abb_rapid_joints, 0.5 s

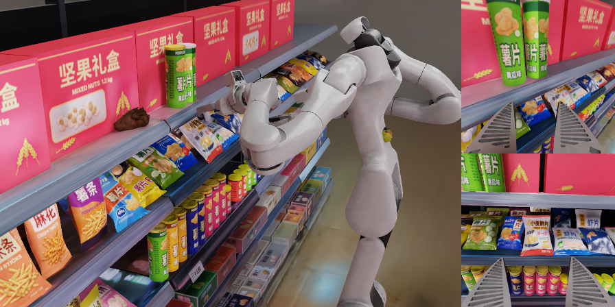R joints -142 3 9 -167 4 -25 6, 363 -261 164, 94 -1 -34, 0 -100 3, 119. L joints 46 68 28 -159 -97 34 51, 480 -6 280, 78 -52 -36, -56 -83 -2, 82. Camera -270 1664 785, 35 -87 -34, -93 -38 0
T_ROB_R: MoveAbsJ [-142.2,3.1,8.7,-167.1,3.7,-24.6,5.8], vmax, fine, tool0;
T_ROB_R: g_MoveTo 118.7;
T_ROB_L: MoveAbsJ [45.5,67.6,27.6,-158.8,-97.5,33.6,50.7], vmax, fine, tool0;
T_ROB_L: g_MoveTo 81.9;

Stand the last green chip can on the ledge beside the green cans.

T_ROB_L: MoveAbsJ [59.6,64.8,33.1,-158.0,-77.2,29.3,50.3], vmax, fine, tool0;
T_ROB_L: g_MoveTo 83.5;
